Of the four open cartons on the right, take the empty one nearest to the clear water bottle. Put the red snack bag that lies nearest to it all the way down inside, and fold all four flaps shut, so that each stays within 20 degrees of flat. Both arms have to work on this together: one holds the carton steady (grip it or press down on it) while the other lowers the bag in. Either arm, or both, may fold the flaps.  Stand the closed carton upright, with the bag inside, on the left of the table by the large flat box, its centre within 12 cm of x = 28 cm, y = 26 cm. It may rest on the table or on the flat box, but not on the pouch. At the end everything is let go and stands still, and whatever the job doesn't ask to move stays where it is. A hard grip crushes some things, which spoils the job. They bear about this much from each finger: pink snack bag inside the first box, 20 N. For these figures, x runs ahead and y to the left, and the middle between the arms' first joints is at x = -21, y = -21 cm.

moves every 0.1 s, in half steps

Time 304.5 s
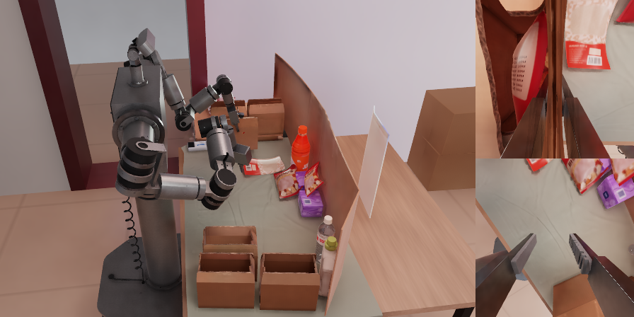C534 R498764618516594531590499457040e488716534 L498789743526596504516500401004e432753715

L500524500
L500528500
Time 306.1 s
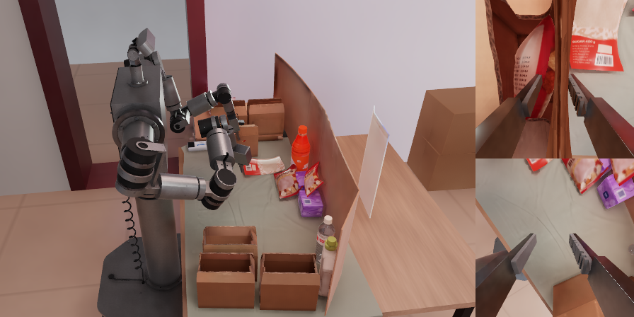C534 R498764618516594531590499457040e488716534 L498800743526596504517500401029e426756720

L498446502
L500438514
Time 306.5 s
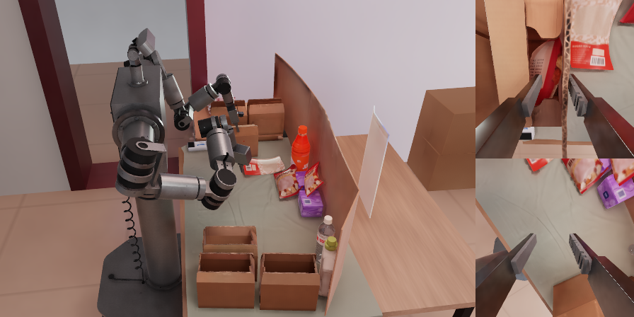C534 R498764618516594531590499457040e488716534 L497788746526596504517500401029e430753723

L498490528e500496528
L496498528e494498527
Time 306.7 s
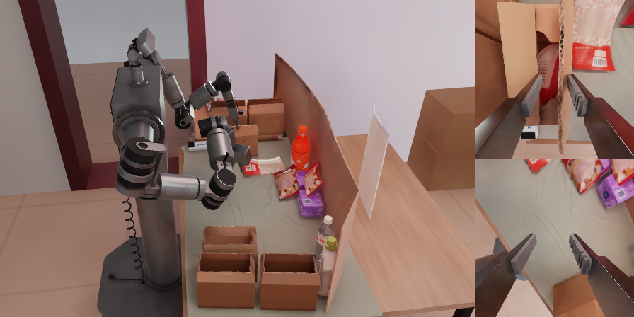C534 R498764618516594531590499457040e488716534 L497787749526596504517500401029e430752725

L497498522
L497506518
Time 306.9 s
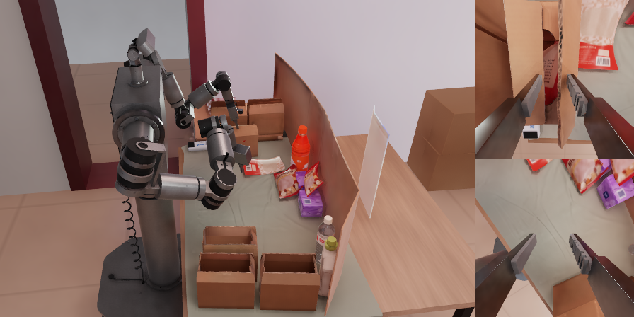C534 R498764618516594531590499457040e488716534 L496788751526596504517500401029e430752727

L497514520
L497514520
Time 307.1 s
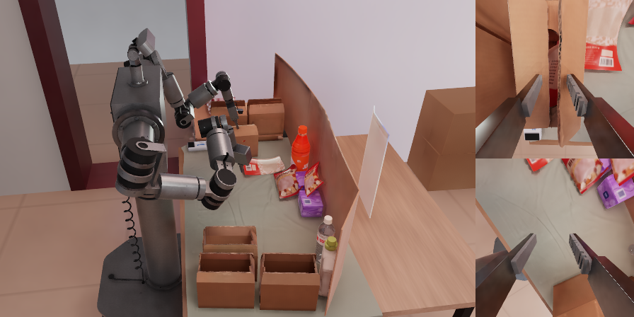C534 R498764618516594531590499457040e488716534 L496789754526596505517500401029e429752728

L498518516
L498522516
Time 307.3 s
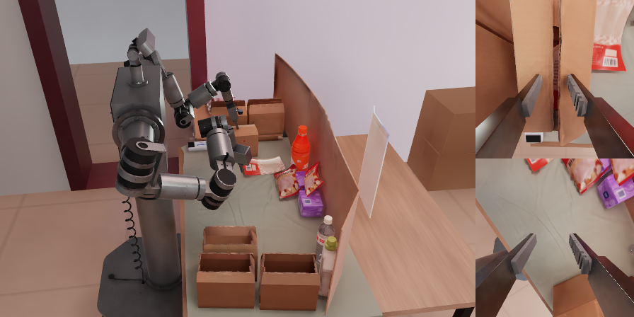C534 R498764618516594531590499457040e488716534 L496791755526596505517500401029e428753729

L498516510
L499512504
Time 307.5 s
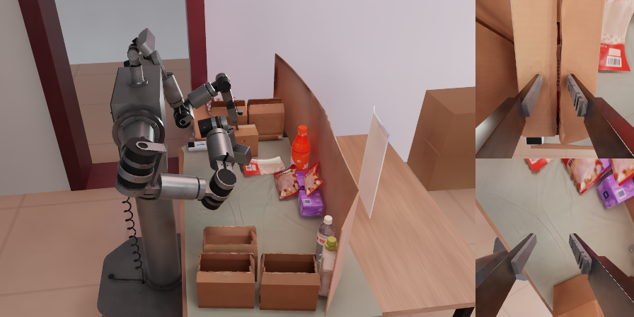C534 R498764618516594531590499457040e488716534 L496793756526596505517500401029e427753729

L500514502
L502464502501500494500
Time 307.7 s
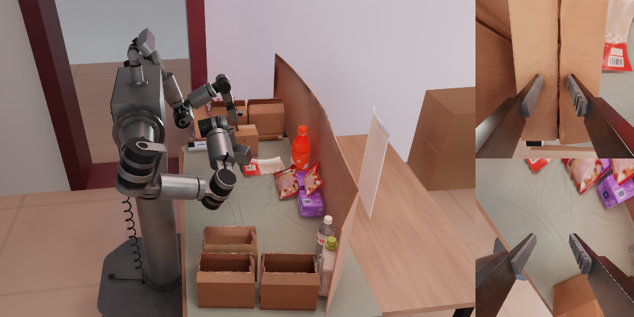C534 R498764618516594531590499457040e488716534 L496792756527596505517500401029e427753730

L504412501502500488500
L506398501501500492500
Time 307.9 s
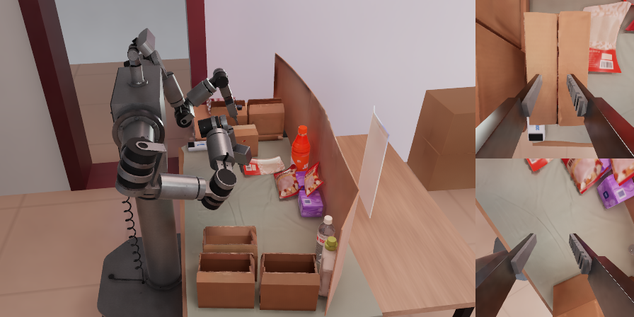C534 R498764618516594531590499457040e488716534 L496783756530595505517500401029e430751730

L504400501
L506440501
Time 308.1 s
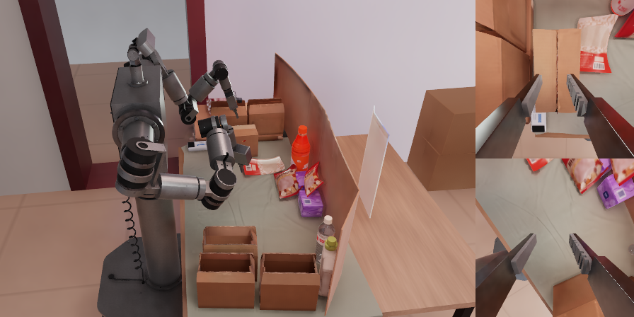C534 R498764618516594531590499457040e488716534 L496773757531595505517500401029e434748732

L504482501
hold
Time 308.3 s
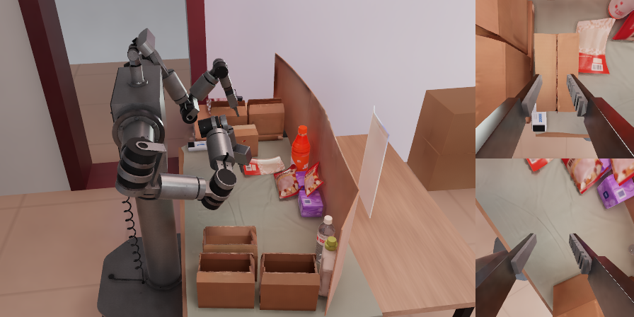C534 R498764618516594531590499457040e488716534 L497772757531595505517500401029e435748732

hold
hold
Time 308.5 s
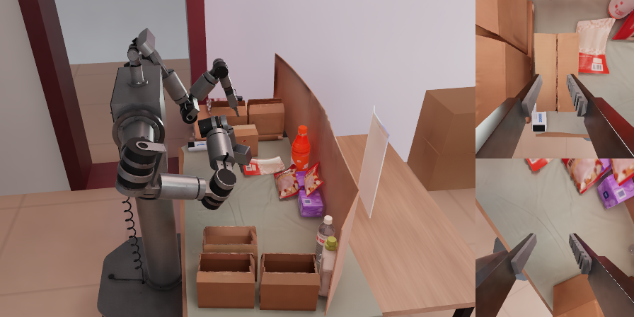C534 R498764618516594531590499457040e488716534 L497772757531595505517500401029e435748732

hold
hold
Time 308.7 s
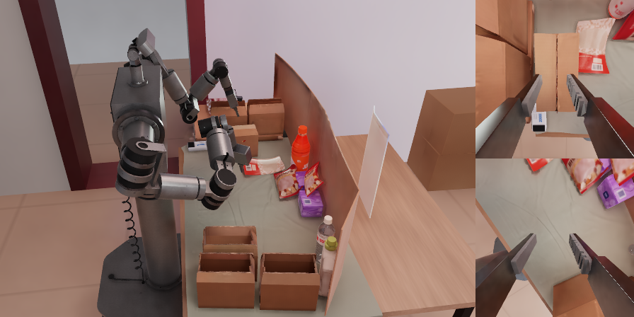C534 R498764618516594531590499457040e488716534 L497772757531595505517500401029e435748732

hold
hold
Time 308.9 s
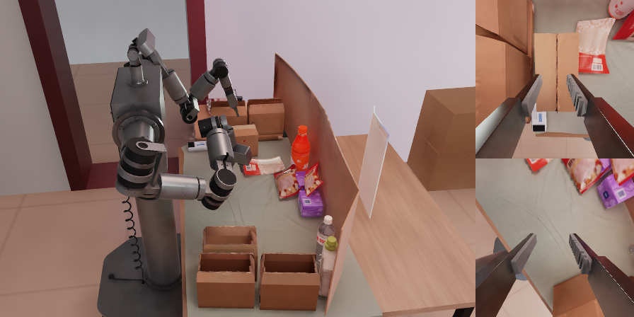C534 R498764618516594531590499457040e488716534 L497772757531595505517500401029e435748732

hold
hold
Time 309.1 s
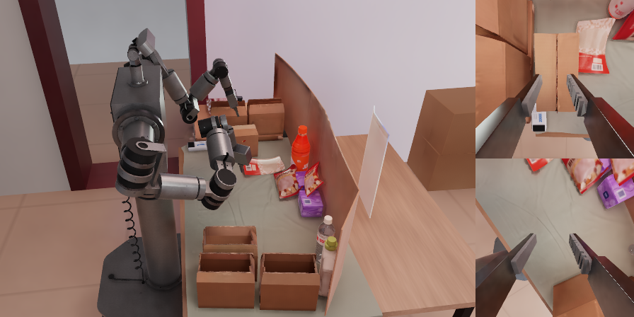C534 R498764618516594531590499457040e488716534 L497772757531595505517500401029e435748732

hold
hold
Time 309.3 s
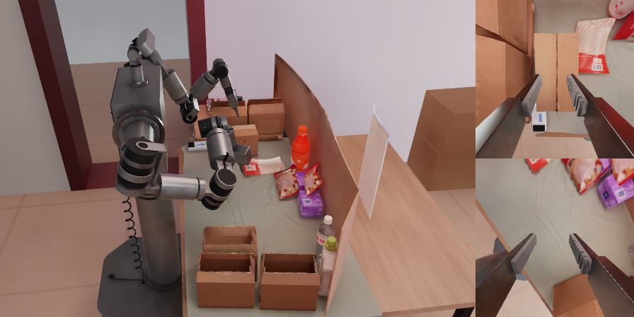C534 R498764618516594531590499457040e488716534 L497772757531595505517500401029e435748732

done
